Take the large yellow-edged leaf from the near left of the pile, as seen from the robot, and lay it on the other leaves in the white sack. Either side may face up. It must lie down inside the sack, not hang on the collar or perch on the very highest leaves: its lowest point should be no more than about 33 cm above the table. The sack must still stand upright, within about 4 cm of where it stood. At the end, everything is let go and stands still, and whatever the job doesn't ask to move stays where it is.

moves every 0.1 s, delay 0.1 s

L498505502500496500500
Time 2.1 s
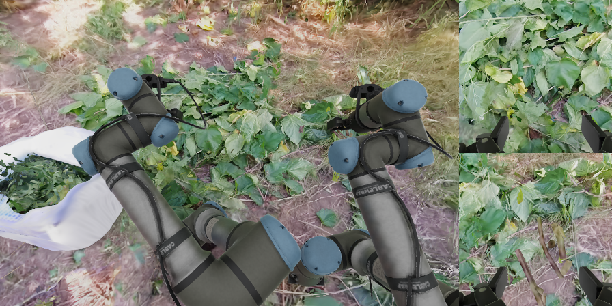C556 R601659383506589546600497493088 L444659395506588547600497493088

L497511505500492501500
L495515507500489501500
L496515507500490501500
L496511505500492500500
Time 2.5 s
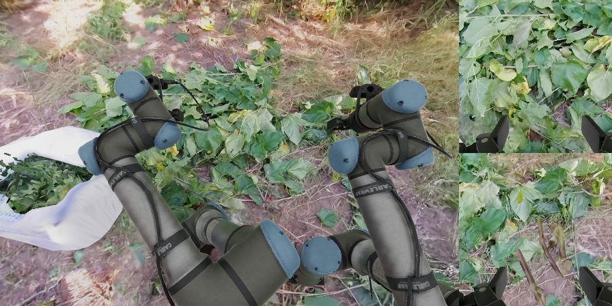C556 R601659383506589546600497493088 L443663397501588547600498503088

L497511505500492500500
L496512505500491500500
L496515507500490501500
L495515507500490501500
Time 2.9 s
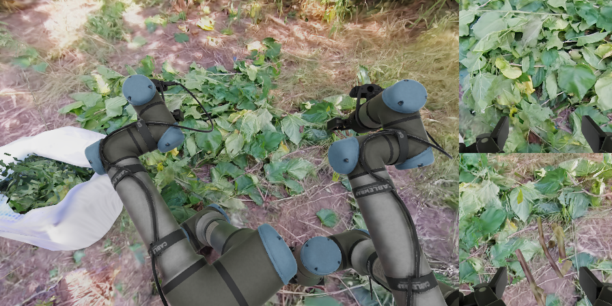C556 R601659383506589546600497493088 L441667398495588547599498514088

L497511505500492501500
L496512504500492500500
L497512505500491500500
L495516507500490500500
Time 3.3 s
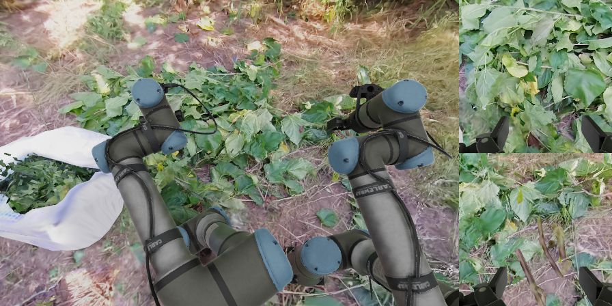C556 R601659383506589546600497493088 L440671400489588546597499524088

L496515507500489501500
L496511505500493501500
L497511505500492501500
L496512505500492500500
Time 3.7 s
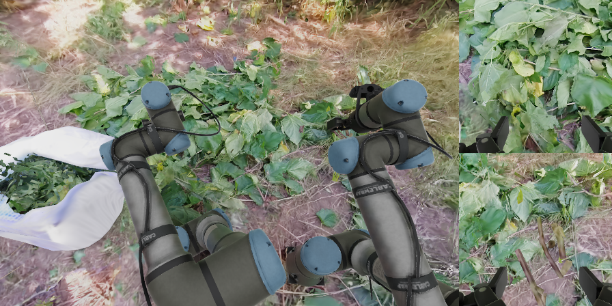C556 R601659383506589546600497493088 L439676403483588545594500535088

L496516506500489500500
L495515506500489501500
L497511505500492501500
L497511505500492501500
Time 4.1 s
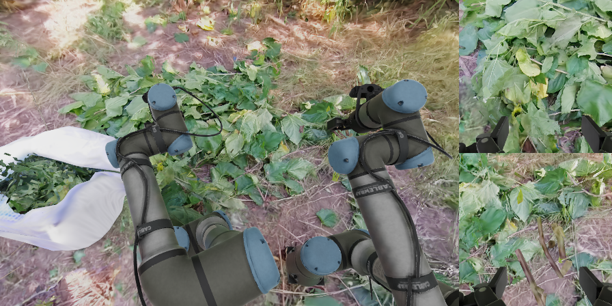C556 R601659383506589546600497493088 L437681405477588542588501547088

L496512505500492500500
L495516506500489500500
L495515506500489500500
L497511504500492501500
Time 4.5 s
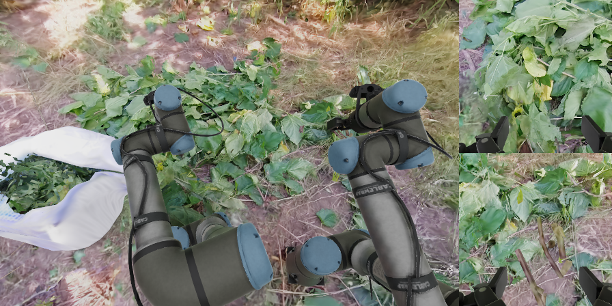C556 R601659383506589546600497493088 L435685407472588539583501556088

L497511504499493501500
L496513505500492501500
L495516506500489500500
L495515506500489501500
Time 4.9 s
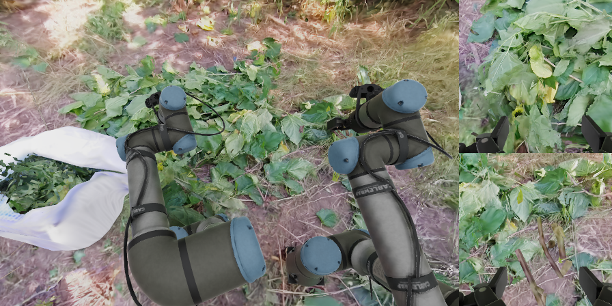C556 R601659383506589546600497493088 L434690408467587536576502565088

L497511504500492500500
L497510505500493501500
L496511505500492501500
L495515506500489501500
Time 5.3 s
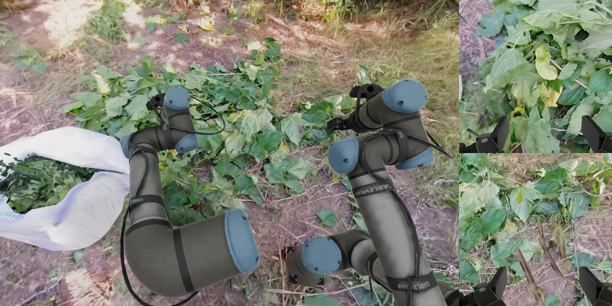C556 R601659383506589546600497493088 L433695410462587531567503574088

L495515506500489500500
L497510505501492500500
L497510505500493501500
L496510505500492501500
